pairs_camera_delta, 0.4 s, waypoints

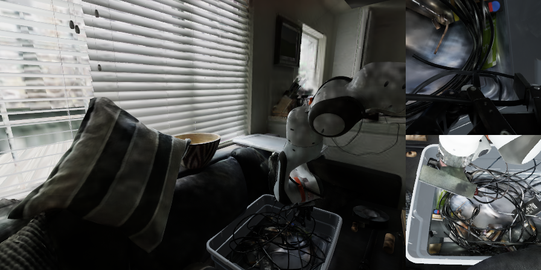R 507 427 972, 30 90 32, 78 -43 46, 44. Camera 415, -3 -98 -21

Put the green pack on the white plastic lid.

position x=+19 y=+77 z=+28 rotation rx=-1.5 ry=-1.8 rz=+1.2 grip=+1
